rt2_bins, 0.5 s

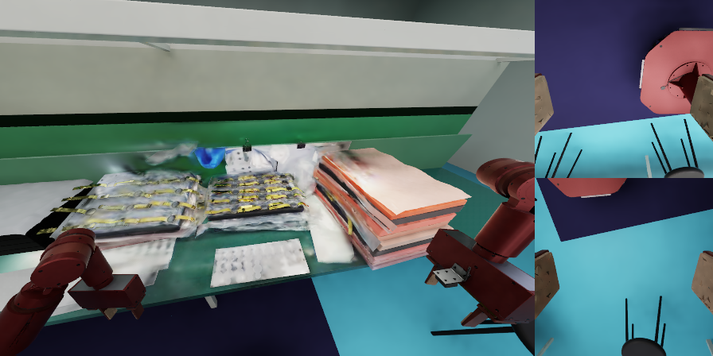R 350 -422 282, -19 3 -98, 98 -6 -20, 74. L 364 415 114, -19 -2 -98, 1 -100 2, 74. Base. Head 0 36. Camera 224 -1 699, 82 -1 -57, 0 -100 1

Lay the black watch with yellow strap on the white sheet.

0 128 128 128 128 128 128 0 128 128 128 128 128 128 0 146 137 135 128 128
